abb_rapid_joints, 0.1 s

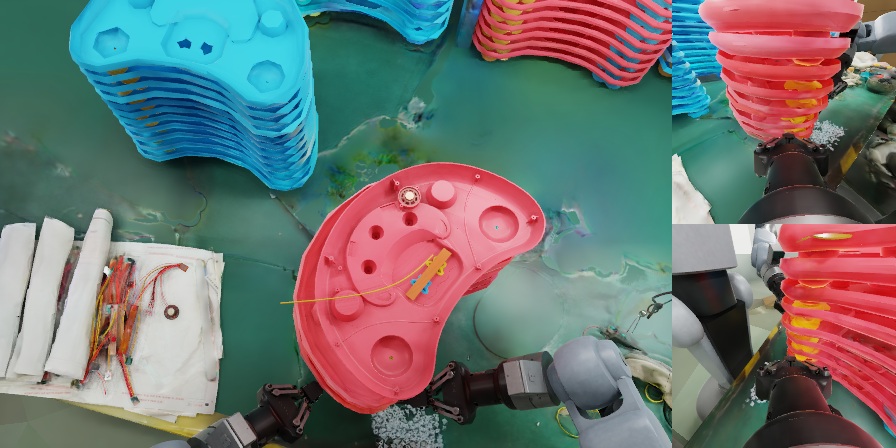R joints -43 41 -10 98 14 1 -75, 279 -62 80, -29 76 -58, 94 35 -2, 0. L joints 79 -28 18 -132 -34 13 -24, 278 60 79, 63 -51 -58, -63 -78 0, 0. Camera 183 19 1139, 32 8 -94, 25 -97 0
T_ROB_R: MoveAbsJ [-42.8,41.3,-9.9,98.3,13.9,0.6,-75.0], vmax, fine, tool0;
T_ROB_R: g_MoveTo 0.0;
T_ROB_L: MoveAbsJ [78.8,-28.2,17.9,-131.9,-34.0,12.9,-24.5], vmax, fine, tool0;
T_ROB_L: g_MoveTo 0.0;

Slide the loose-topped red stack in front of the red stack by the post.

T_ROB_R: MoveAbsJ [-41.0,42.4,-11.5,99.0,14.5,-1.9,-71.6], vmax, fine, tool0;
T_ROB_L: MoveAbsJ [78.6,-28.4,15.5,-131.3,-37.1,12.3,-26.5], vmax, fine, tool0;
